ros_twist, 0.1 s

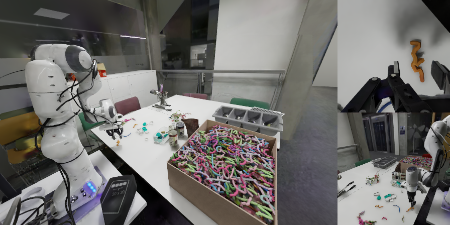R 301 252 61, 2 -3 -100, -72 69 -4, 48. Camera 6 -647 641, 66 63 -41, 66 -74 -7

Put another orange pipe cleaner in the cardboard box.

twist: {linear: {x: -0.001, y: 0.002, z: -0.072}, angular: {x: 0.00, y: 0.00, z: 0.00}}
gripper: {position: 0.048}
